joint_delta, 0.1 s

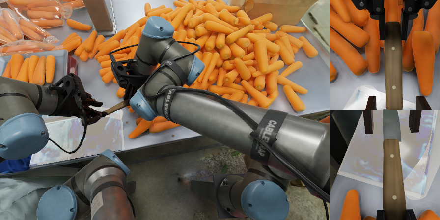R joints -38 -99 -110 -48 116 -62, 356 131 189, -23 45 -86, 89 45 -1, 23. L joints -49 -49 -137 -90 62 105, 309 222 211, 23 -45 -86, -89 -46 0, 43. Camera 72 -5 747, 40 -2 -92, -2 -100 1

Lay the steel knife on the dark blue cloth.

R500500500500500500477 L477488480544498474499
